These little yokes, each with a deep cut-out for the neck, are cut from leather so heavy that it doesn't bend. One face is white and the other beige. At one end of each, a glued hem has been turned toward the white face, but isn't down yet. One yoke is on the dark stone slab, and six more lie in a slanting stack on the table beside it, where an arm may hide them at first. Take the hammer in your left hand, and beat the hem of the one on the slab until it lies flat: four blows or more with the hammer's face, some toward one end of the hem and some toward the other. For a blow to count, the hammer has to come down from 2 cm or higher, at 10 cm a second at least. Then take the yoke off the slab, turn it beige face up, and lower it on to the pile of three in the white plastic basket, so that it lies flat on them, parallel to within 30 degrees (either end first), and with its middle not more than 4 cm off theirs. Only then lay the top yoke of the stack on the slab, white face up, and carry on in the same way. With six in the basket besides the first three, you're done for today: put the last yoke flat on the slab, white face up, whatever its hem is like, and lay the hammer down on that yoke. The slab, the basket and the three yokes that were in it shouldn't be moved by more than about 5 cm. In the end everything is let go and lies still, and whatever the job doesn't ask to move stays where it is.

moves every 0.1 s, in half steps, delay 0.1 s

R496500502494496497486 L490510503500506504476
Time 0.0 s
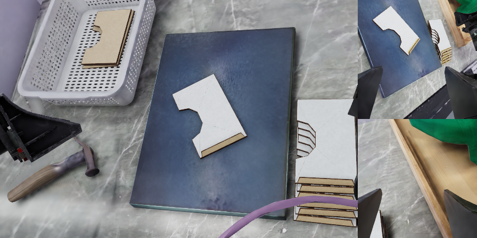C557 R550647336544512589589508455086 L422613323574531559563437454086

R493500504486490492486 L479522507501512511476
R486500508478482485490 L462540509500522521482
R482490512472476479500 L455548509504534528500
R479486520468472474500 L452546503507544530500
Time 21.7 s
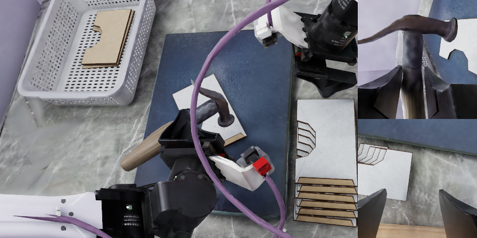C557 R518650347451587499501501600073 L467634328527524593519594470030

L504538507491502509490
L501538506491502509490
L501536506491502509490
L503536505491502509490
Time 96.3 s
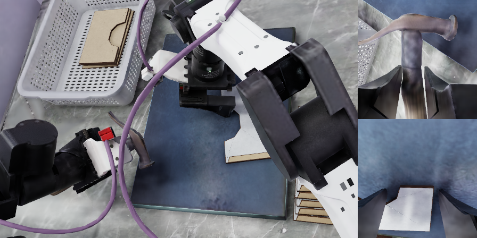C557 R472666353470595497499503600071 L419648324545573552534540415029

R496506505 L435538481456514494490
R496506505 L446530480457516492490
R497506506 L447522486458516489490
R497506506 L451510490459518484490
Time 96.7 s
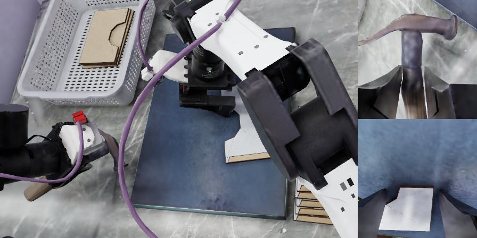C557 R472666353470595497499503600071 L405655326542582539539523411029

R497506506 L459506491464518481490
R496506505 L454510491462514480490
R496506505 L458514486459514479490
R497506506 L470512482461514478490
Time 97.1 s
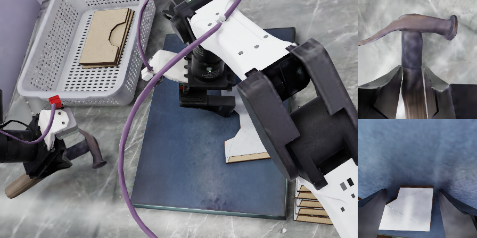C557 R472666353470595497499503600071 L392657329544586526542506410029

R497508506 L480522479463512477490
R498508505 L498526471467510477490
R497510506 L507530471466508475490
R497510506 L516516471474506478490
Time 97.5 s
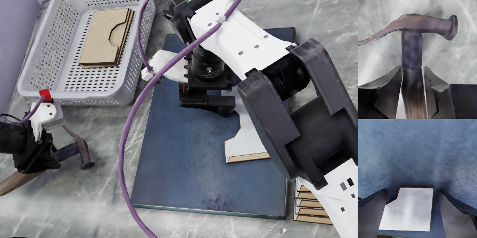C557 R472666353470595497499503600071 L385663331546588514542493410029

R496510505 L524510473480506479490
R496510505 L530506472485504481490
R496510505 L531510474485504481490
R497510506 L531514474485504481490
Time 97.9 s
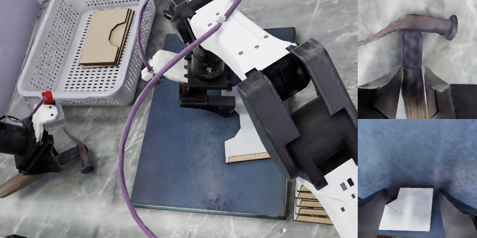C557 R472666353470595497499503600071 L384666331547588511542489410029

R497512506 L530516472485502481490
R497512506 L532516471485502481490
R496512505 L532518467485502481490
R496512505 L533518464484502479490
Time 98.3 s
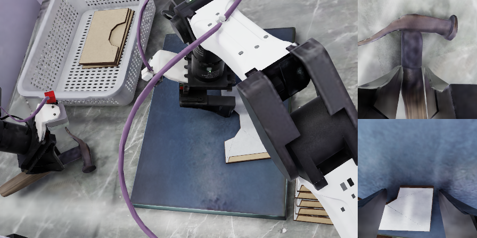C557 R472666353470595497499503600071 L384668332547588511542489410029

R496512505 L533514459482502480490
R497512506 L533510459483502482490
R497512506 L532510458483502482490
R497512506 L530508459484502484490
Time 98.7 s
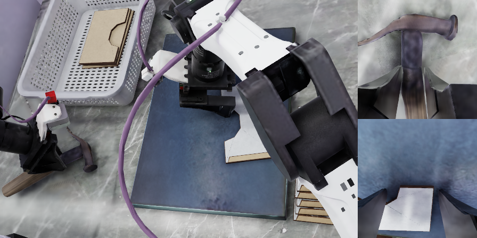C557 R472666353470595497499503600071 L384669333548587511542488410029

R497512506 L530508459484502484490
R496512505 L527506462485502485490
R496512505 L520504471487502489490
R496512505 L514500476489502492490
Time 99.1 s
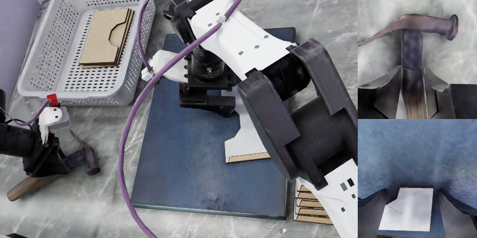C557 R472666353470595497499503600071 L386670330552585508541483410029

R497512506 L509498484493502495490
R497512506 L504496491
R497512506 L503496496
R497512506
